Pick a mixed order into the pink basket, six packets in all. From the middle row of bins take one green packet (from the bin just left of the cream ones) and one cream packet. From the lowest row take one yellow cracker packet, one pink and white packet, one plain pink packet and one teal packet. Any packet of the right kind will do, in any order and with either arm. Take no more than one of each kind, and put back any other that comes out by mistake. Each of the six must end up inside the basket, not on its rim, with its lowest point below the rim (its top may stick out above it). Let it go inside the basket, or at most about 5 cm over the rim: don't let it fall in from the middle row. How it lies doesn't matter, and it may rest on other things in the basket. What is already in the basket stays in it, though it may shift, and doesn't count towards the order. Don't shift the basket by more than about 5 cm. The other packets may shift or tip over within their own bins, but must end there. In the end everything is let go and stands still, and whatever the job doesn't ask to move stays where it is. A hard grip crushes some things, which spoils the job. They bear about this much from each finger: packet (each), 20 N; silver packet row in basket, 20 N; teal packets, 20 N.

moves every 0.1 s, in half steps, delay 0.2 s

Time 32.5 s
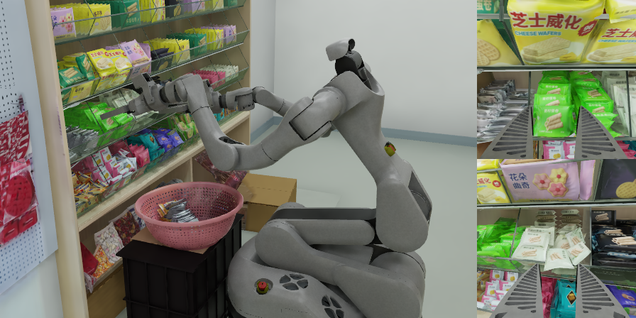C520 R423641793404519521522501598067e581659773 L382629731414537535538501593083e490639641 E500524

R491500504 L490500502e503504503
R494500502 L496502506
R494500502 L494502502
R493500503 L493498503
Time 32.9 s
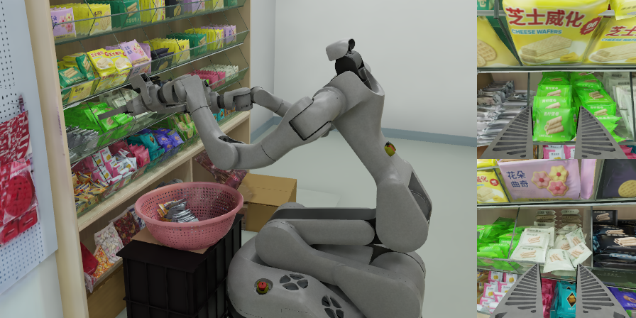C520 R422641794404519521522501598067e579659773 L380629732414537534537501593083e490638642 E500524

R491500504 L491500504
R491500504 L489500504
R491500504 L491500504
R491500504 L491500504
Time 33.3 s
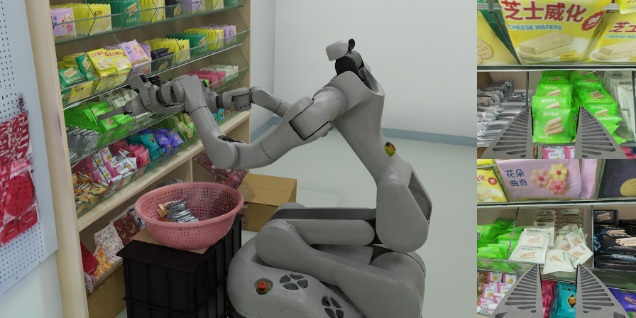C520 R420641794404519521522501598067e578659773 L379630733414537535537501593083e489637642 E500524

R491502504 L491500504
R493502503 L490500502
R494500502502500499495 L493498499
R498498501502500499495 L496498495
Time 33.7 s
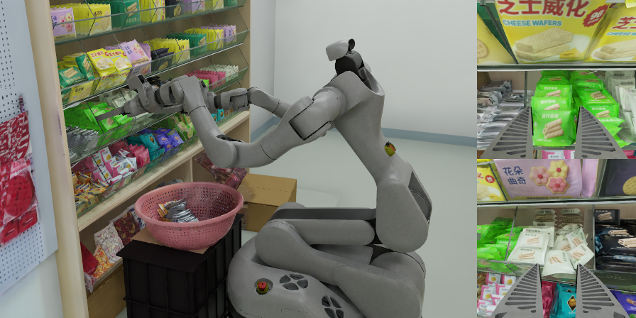C520 R418641794404519521522501598067e577658773 L378631733414537535538501593083e489637642 E500524

R498500501502500499495 L496498495503500501495
R501504502502500499495 L496498495503500501495
R501504502502500499495 L497500497500500500495
R501504502500500500495 L498500501500500500495
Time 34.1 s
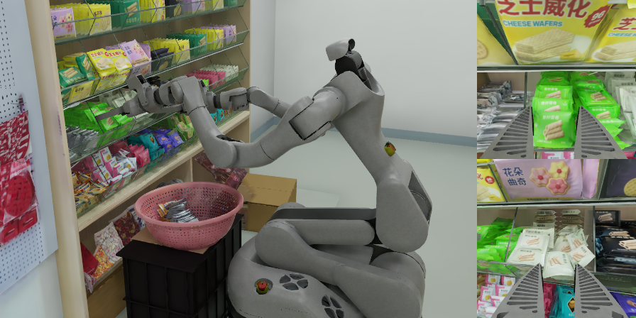C520 R418641794404519521522501598059e576658773 L377631733414537535538501593080e489636642 E500524

R501504502500500500495 L500500500500500500495
R501504502500500500495 L500498500500500500495
R501502502500500500495
R501502502500500500495
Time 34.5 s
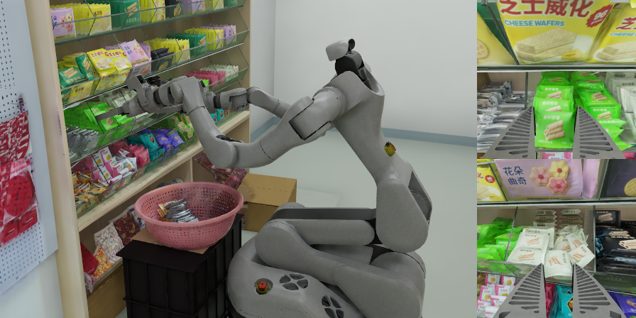C520 R418641794404519521522500598052e576658773 L377631733414537535538501593074e488636641 E500524

R501502502500500500495
R500502500500500500509
hold
hold
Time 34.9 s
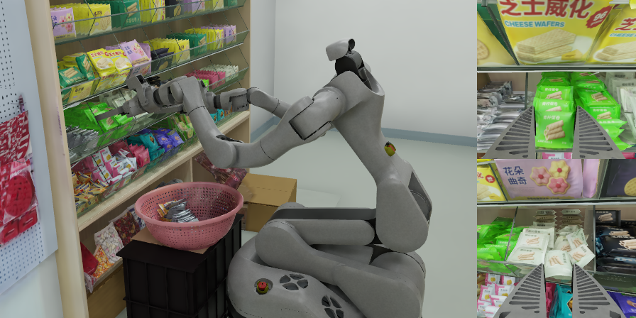C520 R418641794404518521522500598051e577658773 L377630733414537535538501593073e488636641 E500524

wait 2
R508492499 L506496498500500500495
R514482499 L511490496500500500509
R516480496 L514488499
R520486492 L516494498503502501500
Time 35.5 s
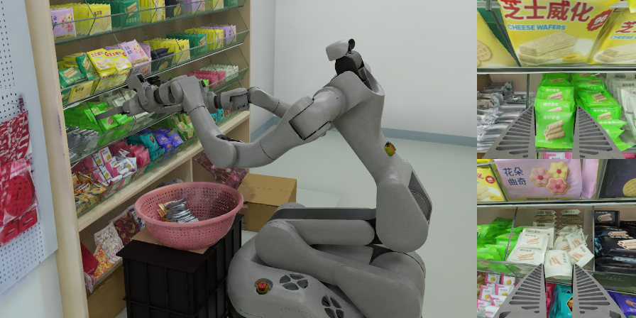C520 R419640795404518521522500598051e577658773 L377629732414536535537501593073e489637641 E500524

R526492490 L520498496
R528496489 L520504492501500504500
R528496489 L520502492
R526496490 L519502493501500504500
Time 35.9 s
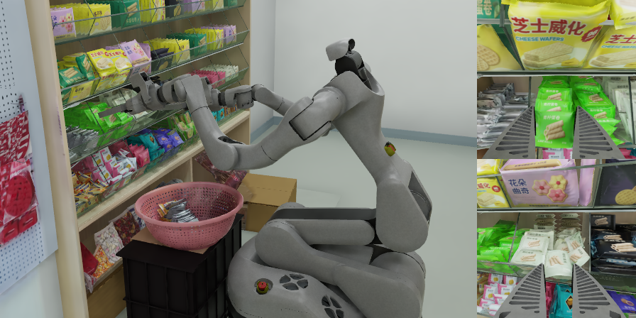C520 R423638794404518521522500598051e580658774 L381627731413535536538500592073e490639641 E500524

R522498491 L517502493
R520498492 L515504494501500502500
R519496493 L516502496
R518496491 L514502497501502502500
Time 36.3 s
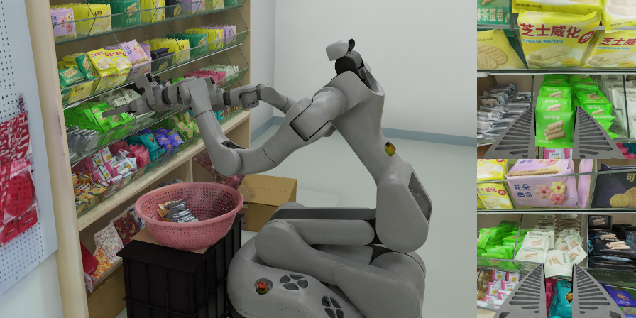C520 R428637792404518521522500598051e584659774 L384626730412532536538500593073e492642640 E500524

R516498491 L513502499
R509498494 L508504499e513514506
R510490494 L510498498501500504500e515518505
R518480491 L518492501503500507500
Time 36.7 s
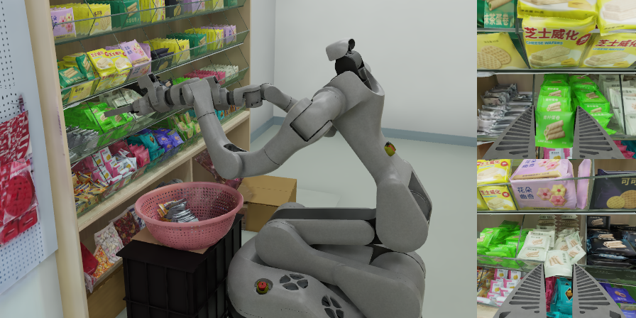C520 R431637792404518521522500598051e586659775 L386626729412531536538500593073e493645639 E500524

R520478490 L520488501503500507500
R520480490 L515486494503500507500
R514484492 L509490494
R506492493 L504498499
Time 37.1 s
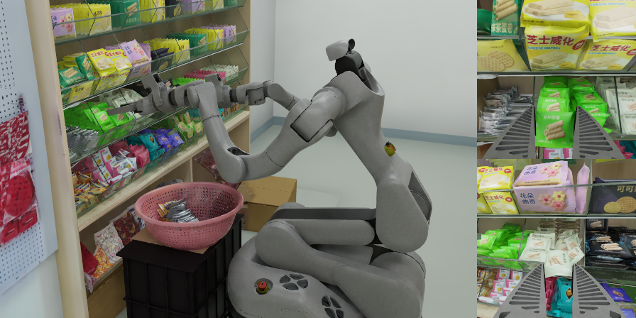C520 R434633791404518521522500598051e587659775 L389624728411527536538500593073e496648639 E500524

R502498495
R500498496
R501496497
R501496497
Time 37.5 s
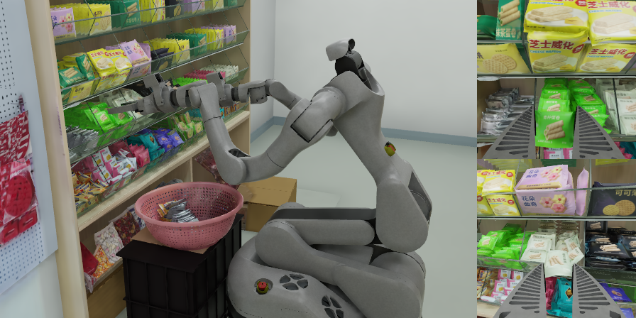C520 R436632790404519521522500598051e588659776 L390623728410525537538500593073e496649638 E500524

R501496497
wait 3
L504522494e508512493
L520578481495498493500e527536483
L546652464488496486500e555564470
L574710447481496480500e584584456
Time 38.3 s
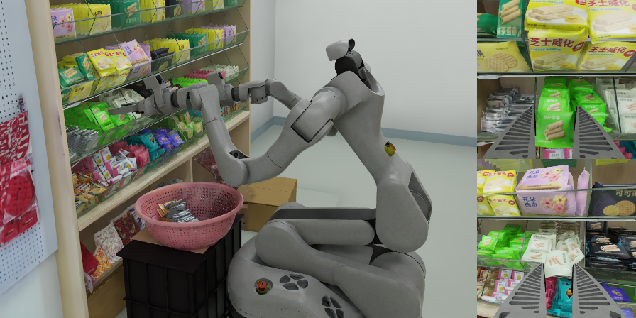C520 R436632790404519521522500598051e588659776 L391626727410525536537501593073e499652637 E500524

L601744429478496477500e608594442
L626746422477496475500e624588433
L642728419479496474500e630572433
L639690423481498475500e622552438
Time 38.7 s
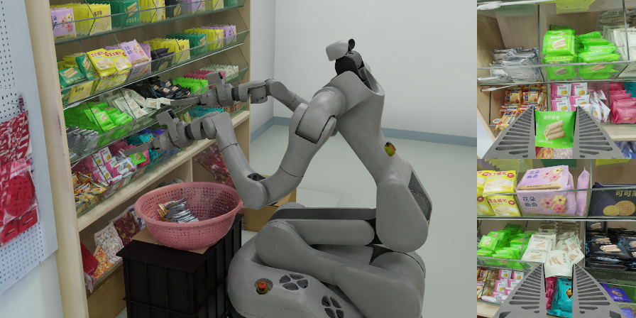C520 R436632790404519521522500598051e588659776 L406665716413540530535507593073e515666628 E500524

L618644435486500480500e600534449
L578590458490500487500e565518468
L537542481495500493500e527506487
L510512494
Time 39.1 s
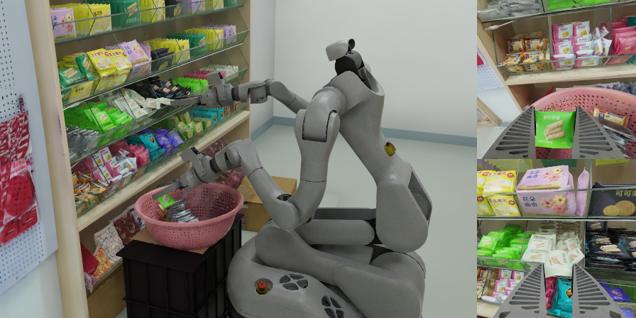C520 R436632790404519521522500598051e588659776 L430697703420555523535512593073e535676617 E500524

L501504497
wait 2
R500522485500500496500e501504497
R501584444499496487500e514512488
R510660384499488477500e532524478
